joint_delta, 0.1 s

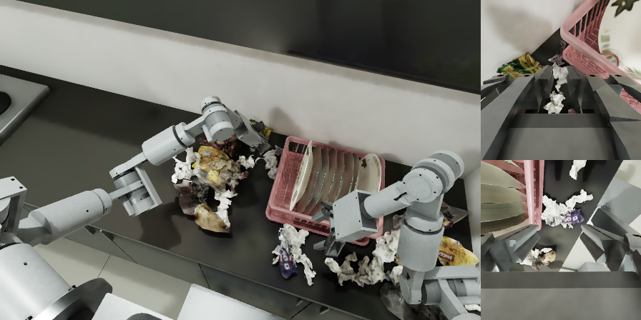R joints 146 -91 -91 -99 41 138 128, 347 -115 210, -1 32 -95, -96 -27 -8, 62. L joints 36 90 -62 -72 -26 81 -6, 647 118 139, 43 -35 -83, -70 -71 -6, 21. Camera 15 -10 981, 53 18 -83, 33 -94 0

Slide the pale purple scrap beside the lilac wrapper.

R500500500500500500500501 L483494468632424366620480
